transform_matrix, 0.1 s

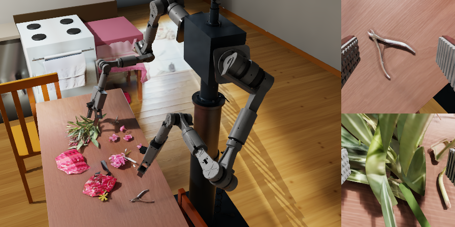R 522 -391 38, 37 8 -93, 20 -98 0, 77. L 400 217 158, 27 -26 -92, -70 -72 0, 65. Base. Camera 713 1366 1261, -29 -77 -56, -94 35 0
right matrix: 0.906 0.205 0.371 0.522 0.190 -0.979 0.077 -0.391 0.379 0.001 -0.925 0.038; gripper: 0.077
left matrix: 0.662 -0.698 0.274 0.400 -0.646 -0.716 -0.265 0.217 0.381 -0.002 -0.925 0.158; gripper: 0.065
base: 0.000 0.000 0.000

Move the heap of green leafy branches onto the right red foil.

right matrix: 0.906 0.204 0.371 0.523 0.189 -0.979 0.076 -0.391 0.378 0.001 -0.926 0.037; gripper: 0.075
left matrix: 0.662 -0.698 0.274 0.400 -0.645 -0.716 -0.265 0.217 0.381 -0.001 -0.925 0.158; gripper: 0.066
